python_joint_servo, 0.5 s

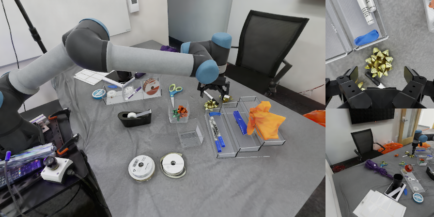R joints -209 -24 37 -102 -90 116, 823 -308 68, 0 0 -100, -58 82 1, 83. Camera 273 -731 613, 39 63 -67, 82 -57 -6
arm.servo_j([-3.653, -0.424, 0.643, -1.787, -1.569, 2.016])
arm.gripper.move(0.083)

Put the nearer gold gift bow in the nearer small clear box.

arm.servo_j([-3.649, -0.369, 0.614, -1.812, -1.568, 2.210])
